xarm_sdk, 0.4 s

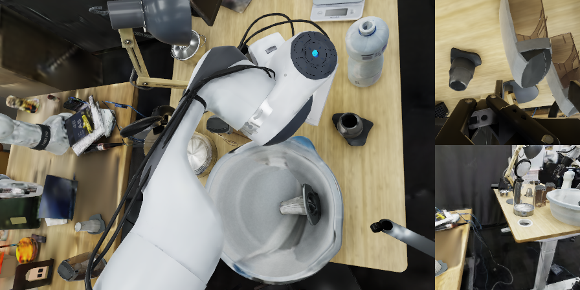R 621 -350 198, 39 32 -86, -68 74 -3, 76. Camera 295 -407 869, 36 30 -88, -39 -82 -43
arm.set_servo_cartesian([620.8, -350.0, 198.0, -177.9, 30.3, -136.3])
arm.set_gripper_position(729)

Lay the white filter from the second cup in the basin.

arm.set_servo_cartesian([557.4, -270.0, 221.6, -180.2, 30.1, -137.0])
arm.set_gripper_position(732)
